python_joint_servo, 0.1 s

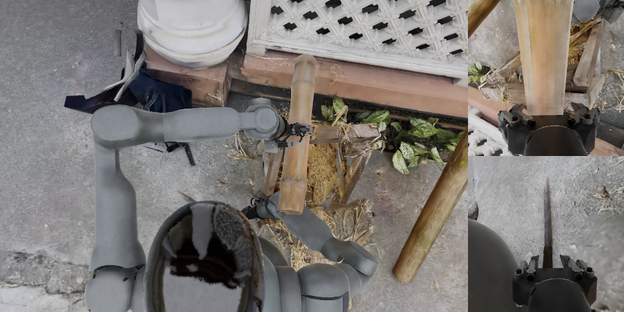R joints -43 55 -28 77 32 -36 -37, 284 -20 39, -11 64 -76, 74 -46 -49, 44. L joints 137 80 -106 -88 8 -4 47, 509 -228 495, 32 -50 -81, 11 86 -50, 95. Camera 28 -25 1428, 38 1 -92, 5 -100 1
right.servo_j([-0.747, 0.963, -0.495, 1.351, 0.561, -0.632, -0.637])
right.gripper.move(0.044)
left.servo_j([2.389, 1.404, -1.858, -1.536, 0.143, -0.078, 0.818])
left.gripper.move(0.095)

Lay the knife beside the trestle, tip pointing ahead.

right.servo_j([-0.753, 1.019, -0.513, 1.284, 0.545, -0.604, -0.623])
left.servo_j([2.366, 1.340, -1.915, -1.606, 0.130, -0.080, 0.878])
left.gripper.move(0.096)
